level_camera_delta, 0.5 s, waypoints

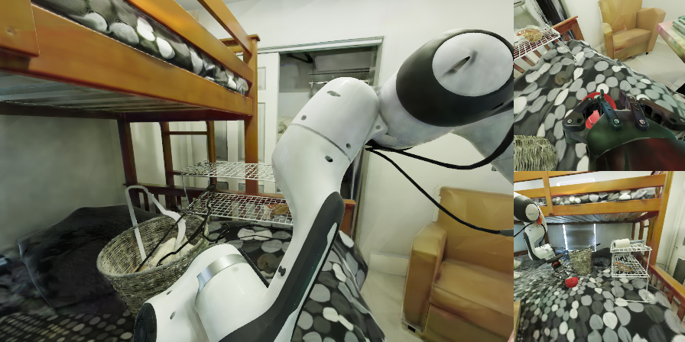R 47 450 433, 57 54 62, 58 26 -77, 40. Camera 556, 0 20 98, 100 0 0

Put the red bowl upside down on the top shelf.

R500572497506494496499
